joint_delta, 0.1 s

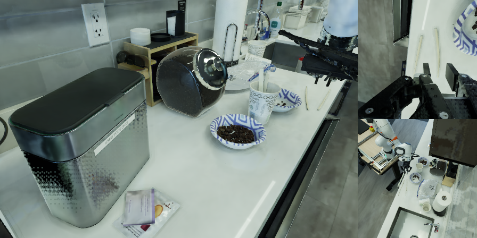R joints 10 -12 -18 -151 -63 147 103, 464 -120 120, 27 -47 -84, 87 49 0, 28. Camera 78 571 401, 75 -38 -54, -45 -89 1

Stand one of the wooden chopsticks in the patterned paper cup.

R490557451532599551390501
